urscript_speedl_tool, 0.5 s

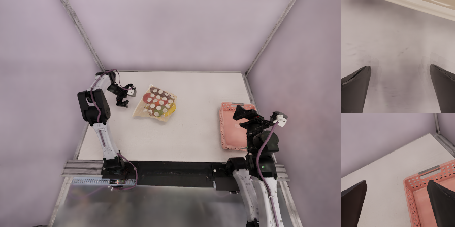R 350 562 338, 24 -6 97, 89 42 -20, 87. L -286 791 563, 58 81 4, -12 13 -98, 87. Camera 838, 0 87 50, 100 1 0

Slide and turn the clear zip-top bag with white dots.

speedl(in_tool([0.000, 0.000, 0.000, 0.00, 0.00, 0.00]), a=5) # right
rq_move(0) # right
speedl(in_tool([0.004, -0.012, 0.028, -0.05, 0.03, 0.08]), a=5) # left
rq_move(0) # left
